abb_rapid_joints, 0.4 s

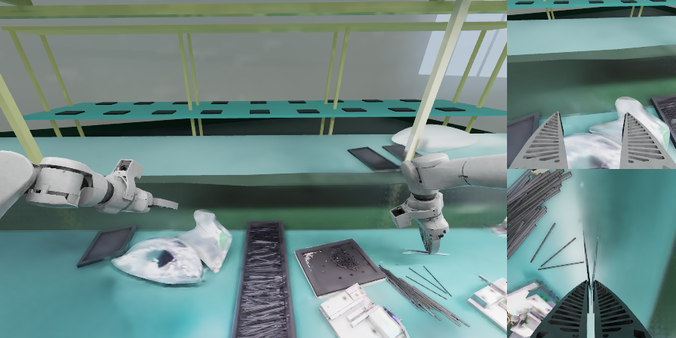R joints 46 -55 -127 -66 1 -22 68, 533 -593 67, -5 -40 -92, 99 -14 0, 8. L joints 38 56 -10 -117 -100 74 41, 605 339 223, 71 -10 -69, -14 -99 0, 109. Base. Camera 38 24 643, 89 -1 -45, -2 -100 -1
T_ROB_R: MoveAbsJ [45.5,-55.2,-126.6,-66.2,1.5,-22.2,68.3], vmax, fine, tool0;
T_ROB_R: g_MoveTo 7.8;
T_ROB_L: MoveAbsJ [37.9,56.2,-10.0,-116.6,-99.7,74.4,40.9], vmax, fine, tool0;
T_ROB_L: g_MoveTo 108.6;
Set_base [0.0,0.0,0.0];

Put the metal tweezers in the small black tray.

T_ROB_R: MoveAbsJ [46.2,-55.3,-126.6,-70.2,1.4,-26.1,68.4], vmax, fine, tool0;
T_ROB_R: g_MoveTo 2.8;
T_ROB_L: g_MoveTo 108.5;
Set_base [0.0,-0.1,0.0];
